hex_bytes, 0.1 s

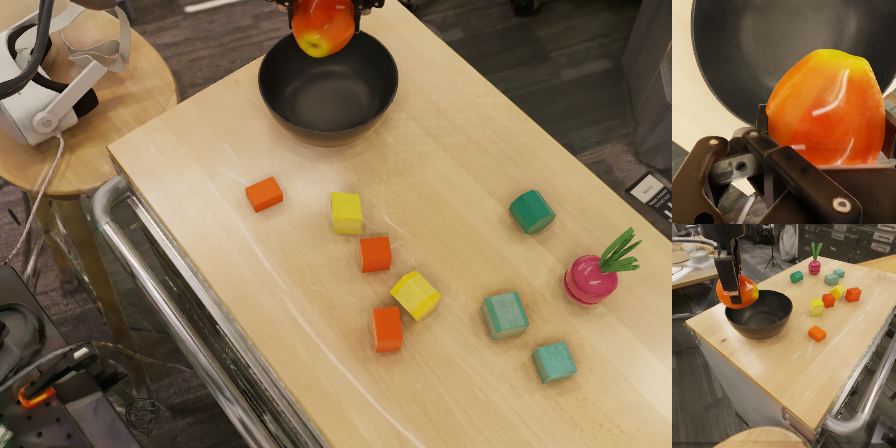R -13 616 605, -1 100 1, -100 -1 6, 72. Camera 726, 0 88 48, 100 0 0

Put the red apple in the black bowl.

8037FA801800800800A26
